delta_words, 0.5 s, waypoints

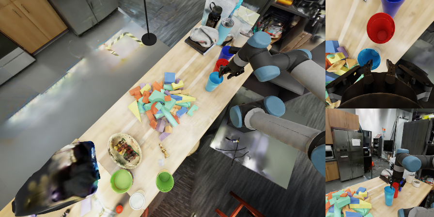R 375 743 436, -7 100 0, 99 7 -10, 45. Camera 917, 0 95 30, 100 0 0

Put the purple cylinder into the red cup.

R left 83 up 10 away 60 tipnear 12 ccw 11 tipleft 3 open 1
